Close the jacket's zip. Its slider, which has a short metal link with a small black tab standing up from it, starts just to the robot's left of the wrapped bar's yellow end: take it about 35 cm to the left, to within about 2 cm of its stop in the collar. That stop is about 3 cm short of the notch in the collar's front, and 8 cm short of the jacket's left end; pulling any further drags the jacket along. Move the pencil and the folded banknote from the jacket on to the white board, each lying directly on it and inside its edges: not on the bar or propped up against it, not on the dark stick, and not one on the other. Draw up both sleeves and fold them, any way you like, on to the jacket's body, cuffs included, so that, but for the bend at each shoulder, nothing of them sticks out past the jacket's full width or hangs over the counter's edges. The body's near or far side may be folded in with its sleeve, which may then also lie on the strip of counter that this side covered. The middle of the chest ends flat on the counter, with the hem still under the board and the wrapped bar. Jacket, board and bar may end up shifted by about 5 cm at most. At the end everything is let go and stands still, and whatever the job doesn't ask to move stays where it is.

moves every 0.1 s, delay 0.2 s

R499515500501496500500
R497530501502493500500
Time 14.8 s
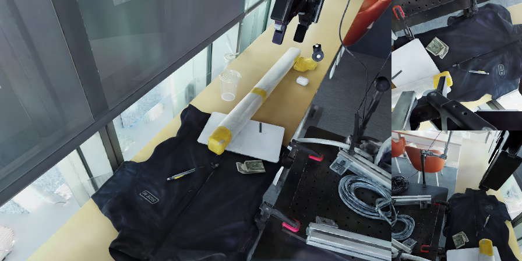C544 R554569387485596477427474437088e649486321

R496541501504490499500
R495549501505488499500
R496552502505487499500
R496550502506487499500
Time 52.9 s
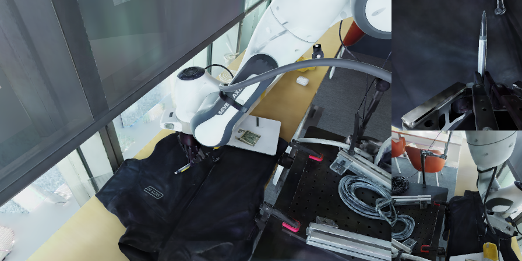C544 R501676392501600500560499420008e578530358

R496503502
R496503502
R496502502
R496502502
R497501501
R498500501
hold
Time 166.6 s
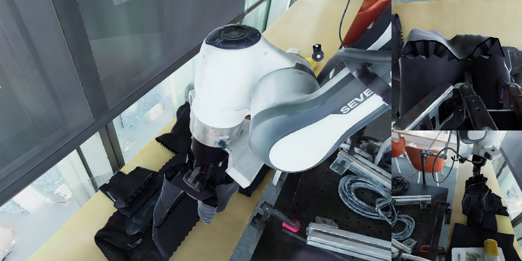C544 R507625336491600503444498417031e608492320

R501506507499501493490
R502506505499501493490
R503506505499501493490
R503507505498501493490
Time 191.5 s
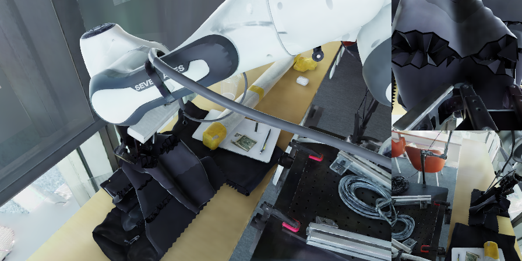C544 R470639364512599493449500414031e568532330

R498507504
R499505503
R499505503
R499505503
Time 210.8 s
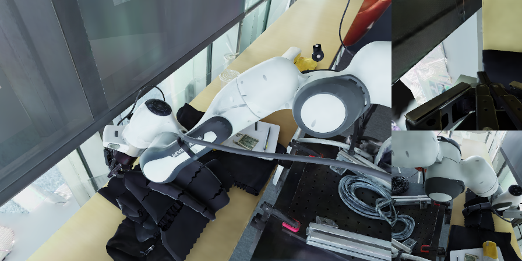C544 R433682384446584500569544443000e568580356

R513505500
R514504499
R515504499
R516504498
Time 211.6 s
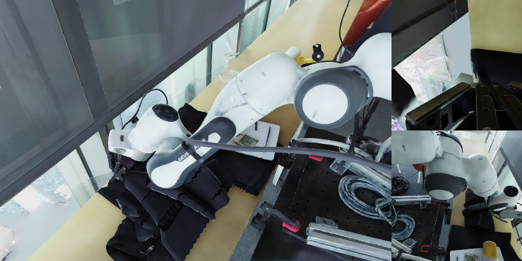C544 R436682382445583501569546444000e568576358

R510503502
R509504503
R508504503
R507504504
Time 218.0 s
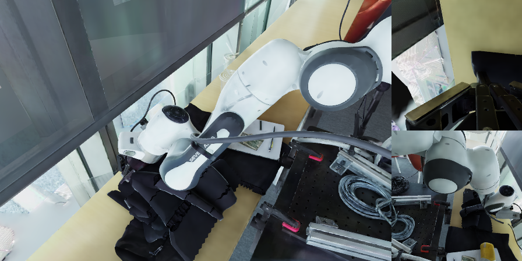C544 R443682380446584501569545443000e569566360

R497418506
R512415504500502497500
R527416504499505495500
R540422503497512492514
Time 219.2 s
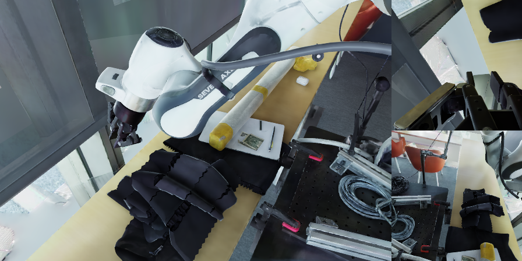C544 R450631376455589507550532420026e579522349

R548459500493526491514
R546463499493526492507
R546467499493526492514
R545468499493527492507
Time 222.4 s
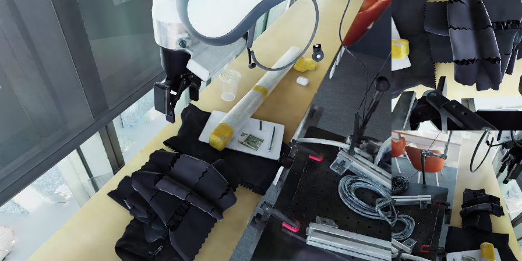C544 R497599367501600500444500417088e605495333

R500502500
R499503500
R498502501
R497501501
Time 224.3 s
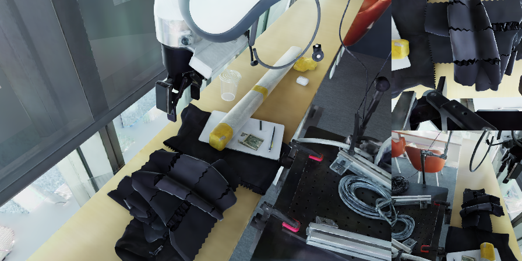C544 R497598367500600499445500416088e606494332

done
